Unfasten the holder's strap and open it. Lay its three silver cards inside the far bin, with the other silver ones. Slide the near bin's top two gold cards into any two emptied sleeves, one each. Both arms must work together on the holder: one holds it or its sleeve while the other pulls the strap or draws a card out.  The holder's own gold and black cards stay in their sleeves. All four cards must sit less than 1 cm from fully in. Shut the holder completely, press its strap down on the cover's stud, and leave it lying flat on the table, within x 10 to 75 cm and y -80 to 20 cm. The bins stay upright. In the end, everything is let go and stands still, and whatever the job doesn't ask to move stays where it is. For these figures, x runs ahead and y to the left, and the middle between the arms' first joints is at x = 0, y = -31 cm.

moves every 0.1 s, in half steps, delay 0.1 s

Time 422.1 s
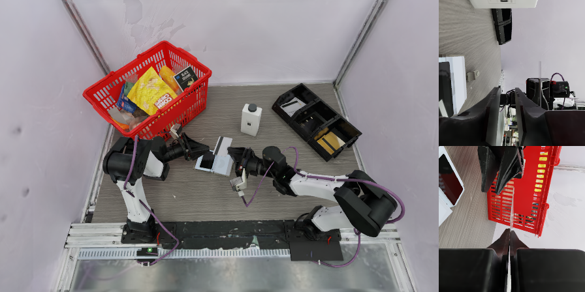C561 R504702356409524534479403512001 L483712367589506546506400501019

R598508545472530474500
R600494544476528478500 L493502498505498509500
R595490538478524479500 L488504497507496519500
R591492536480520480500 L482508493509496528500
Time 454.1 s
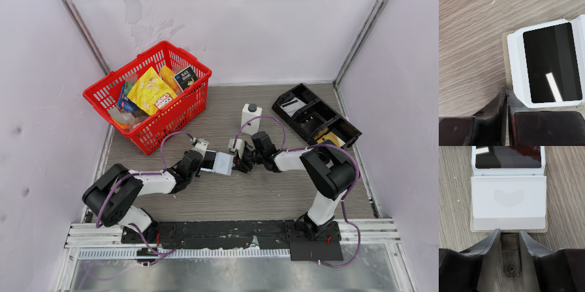C561 R506736358419555520522498597027 L467737361513562577593519469000

R504506495 L536448520512502486500
R504506495 L537448525513502485500
R504506495 L538448526515502483500
R504506495 L538448526515502483500
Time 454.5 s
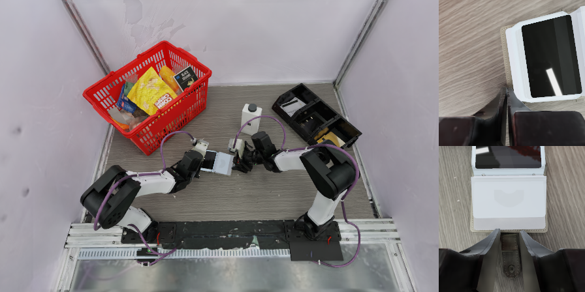C561 R506736358419555520522498597027 L467737360513564576593519468000

R504506495 L538446526515502483500
R504506495 L536448527515502483500
R504506495 L534452527515502483500
R504506495 L527462522515500486500
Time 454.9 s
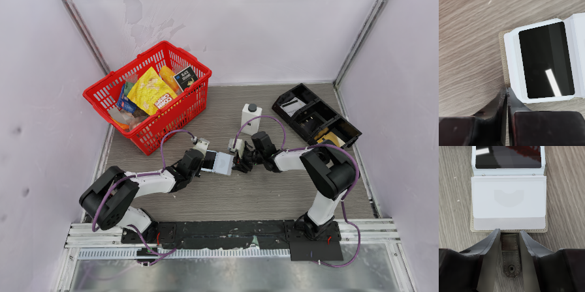C561 R506736358419555520522498597027 L469734361515562577593517468000

R504506495 L510484513508498494500
R504506495 L499500506
R504506495 L494504502
R504506495 L493506501
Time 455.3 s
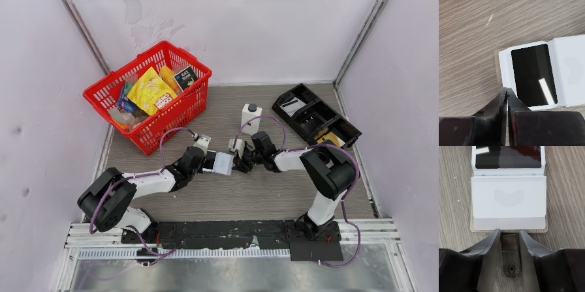C561 R506736358419555520522498597027 L473729364519557580594514468000

R502506496 L493508501
R504506495 L492508499
R505506496 L492508499
R504506495 L493508498
R504506495 L495508496
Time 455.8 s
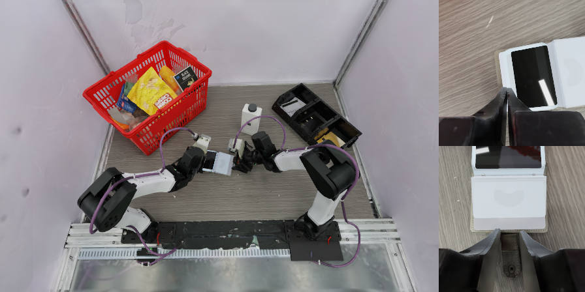C561 R506736358419555520522498597027 L473729364519557580594514468000

R504506495 L495508496
R505506496 L496506498
R504506495 L496504498
R504506495 L498504497
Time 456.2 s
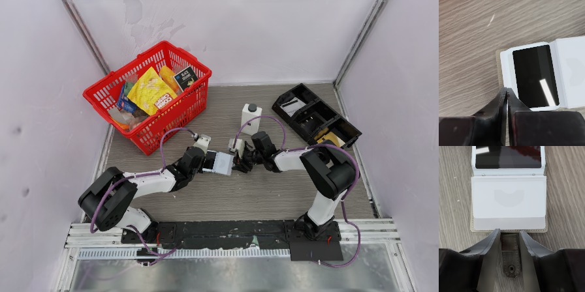C561 R506736358419555520522498597027 L472730364518557580594514469000

R504506495 L498502497
R504506495 L498502497
R504506495 L498502497
R505506496 L498502497
R504506495 L498502497
R504506495 L500498497497498492515
R504506495 L505494496495496484515
R504506495 L509490495493492475529
R504506495 L512486496491492469516
R503506498 L512484499490490465526
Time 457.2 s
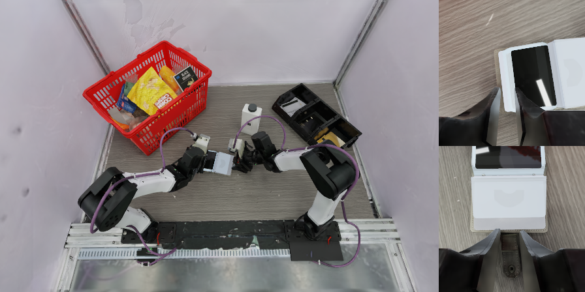C561 R506736358419555520522498597027 L473729364519557580595508471029

R505506496 L512484499491490462516
R504506495 L514492499490492465526
R504506495 L517496499491492469515
R504506495 L517502499492494471525
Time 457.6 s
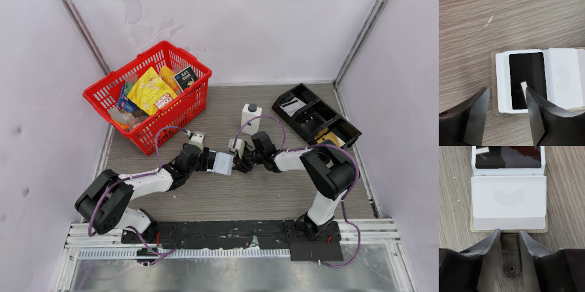C561 R506736358419555520522498597027 L474728364523557579597494476058

R504506495 L518506501492494471515
R505506496 L518508504495494471525
R504506495 L518512507494494472515
R502506496 L516510505496496478511
